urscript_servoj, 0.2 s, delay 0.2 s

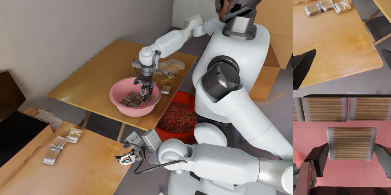R joints 1 48 -58 98 149 -25 75, 414 -145 47, 0 -1 -100, -11 -99 1, 68. L joints 121 -70 -71 -136 -27 27 28, 293 341 182, 79 -20 -58, -24 -97 0, 98. Camera -51 834 970, 33 -69 -65, -90 -43 0
servoj([0.0235, 0.8420, -1.0070, 1.7126, 2.6084, -0.4396, 1.3089]) # right
rq_move(78) # right
servoj([2.1194, -1.2169, -1.2340, -2.3795, -0.4716, 0.4759, 0.4893]) # left
rq_move(0) # left

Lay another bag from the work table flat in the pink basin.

servoj([0.0028, 0.8517, -1.0202, 1.6903, 2.5797, -0.4354, 1.2778]) # right
rq_move(108) # right
